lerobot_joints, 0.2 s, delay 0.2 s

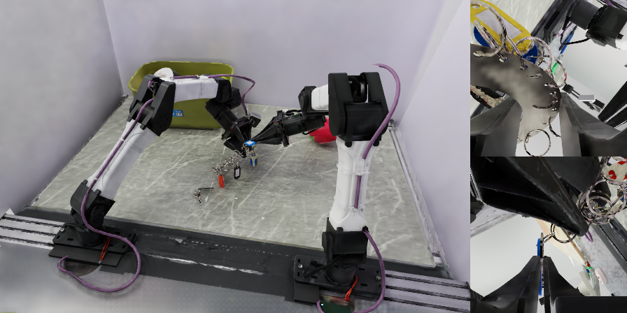R joints 12 110 75 -38 -68 34, 306 -68 161, -10 93 -37, -23 -38 -90, 4. L joints -29 147 129 -77 61 -11, 316 -42 110, -45 -75 -47, 0 -53 85, 29. Camera -452 -143 705, 77 14 -62, 17 -98 0
{"right_j1.pos": 12.4, "right_j2.pos": 109.6, "right_j3.pos": 74.6, "right_j4.pos": -37.6, "right_j5.pos": -68.0, "right_j6.pos": 34.4, "right_grip.pos": 4, "left_j1.pos": -28.9, "left_j2.pos": 146.6, "left_j3.pos": 128.6, "left_j4.pos": -76.6, "left_j5.pos": 61.3, "left_j6.pos": -11.2, "left_grip.pos": 33}

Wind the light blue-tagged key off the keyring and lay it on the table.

{"right_j1.pos": 12.4, "right_j2.pos": 110.0, "right_j3.pos": 74.4, "right_j4.pos": -37.4, "right_j5.pos": -66.8, "right_j6.pos": 34.4, "right_grip.pos": 0, "left_j1.pos": -28.3, "left_j2.pos": 149.0, "left_j3.pos": 128.8, "left_j4.pos": -77.3, "left_j5.pos": 65.2, "left_j6.pos": -10.6, "left_grip.pos": 31}
